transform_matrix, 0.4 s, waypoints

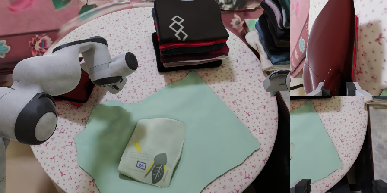R 337 -469 331, 4 1 -100, -4 -100 -1, 78. L 624 208 128, 31 60 -73, -38 -63 -68, 18. Camera -83 69 1060, 53 -7 -84, -13 -99 0
right matrix: 0.998 -0.045 0.036 0.337 -0.045 -0.999 0.010 -0.469 0.036 -0.011 -0.999 0.331; gripper: 0.078
left matrix: 0.871 -0.378 0.314 0.624 -0.490 -0.630 0.602 0.208 -0.030 -0.678 -0.734 0.128; gripper: 0.018

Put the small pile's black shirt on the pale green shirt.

left matrix: 0.876 -0.308 0.371 0.632 -0.482 -0.553 0.679 0.207 -0.004 -0.774 -0.633 0.172; gripper: 0.000
